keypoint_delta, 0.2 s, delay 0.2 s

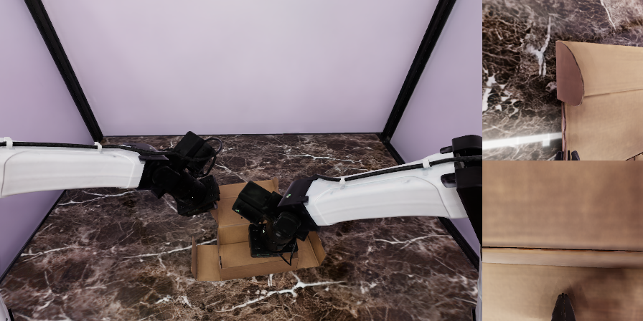R 52 564 327, -14 95 28, 99 11 12, 0. L -79 506 412, 35 88 34, 91 -41 12, 1. Camera 580, -1 65 76, 100 1 0

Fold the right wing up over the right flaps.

R501506500504502492504501492 L500498483499501497507497498
